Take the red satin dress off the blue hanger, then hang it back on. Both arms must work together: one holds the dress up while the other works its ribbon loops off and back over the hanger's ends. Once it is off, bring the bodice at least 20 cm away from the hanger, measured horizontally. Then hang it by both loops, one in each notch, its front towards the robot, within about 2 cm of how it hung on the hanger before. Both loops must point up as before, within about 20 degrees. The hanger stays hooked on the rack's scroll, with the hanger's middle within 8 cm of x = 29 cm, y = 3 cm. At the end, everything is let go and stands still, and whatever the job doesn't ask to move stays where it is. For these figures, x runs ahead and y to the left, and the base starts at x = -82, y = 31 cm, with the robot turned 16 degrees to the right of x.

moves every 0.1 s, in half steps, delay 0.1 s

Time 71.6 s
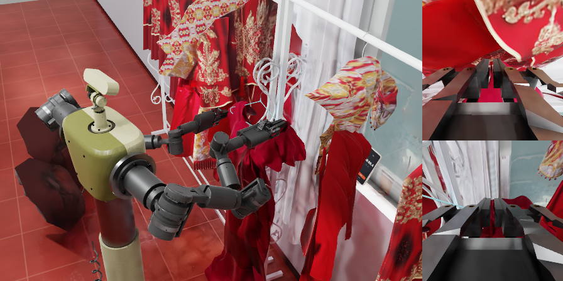C535 R572761657581499559559506420006e523774539 L514791726566515574525403498006e390800669 E500523

R495498496 L495500496495500496494
R494500495 L494500498
R495500496 L497498497497500497494
L498498499
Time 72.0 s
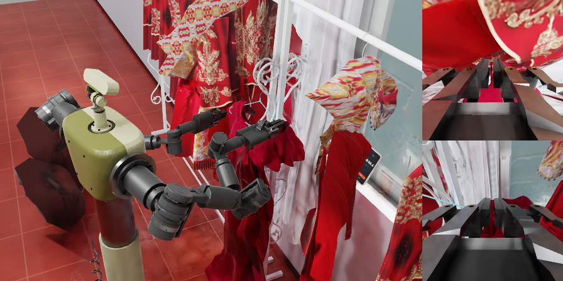C535 R571761656581499559559506420006e523774539 L513791726566515573523403500006e389801668 E500523

hold
hold
hold
hold
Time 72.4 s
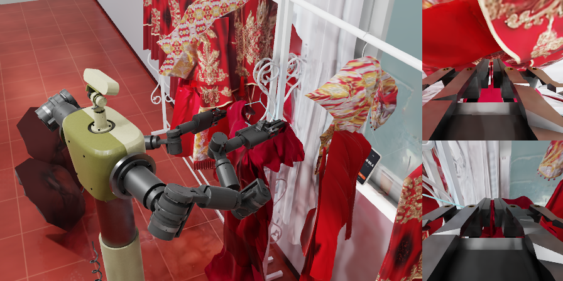C535 R571761656581499559559506420006e523774539 L513791726566516573523403500006e389801668 E500523

L501488498506500505494
L501476498514502509494
L503472497517504511494
R498498499 L504474495515504513494
L505474497515502513494
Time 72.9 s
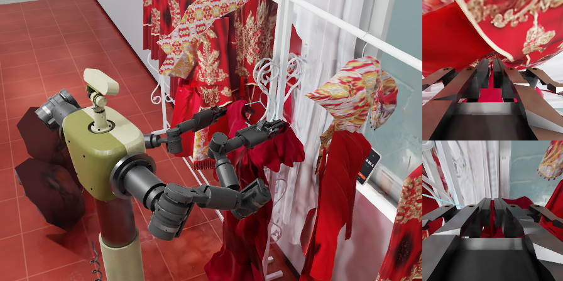C535 R571761656581499559559506420006e523774539 L513786725566513574532406488006e391799671 E500523

L507474498518502513494e507480532
L508476496520504514494e505480535
L509476495520506514494
L508478494518504513494
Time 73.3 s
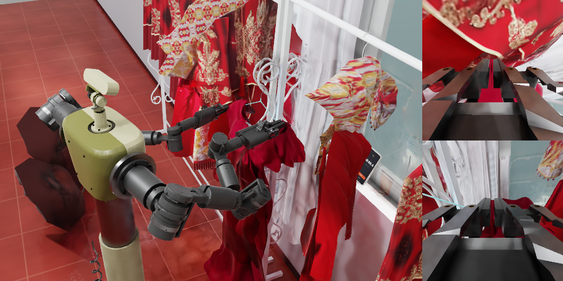C535 R571761655581499559559506419006e523774539 L515781724568510573540412474006e392796675 E500523

L508480494518504513494
L505486497512502510494
L505488497511502509494
L507488495515502510494
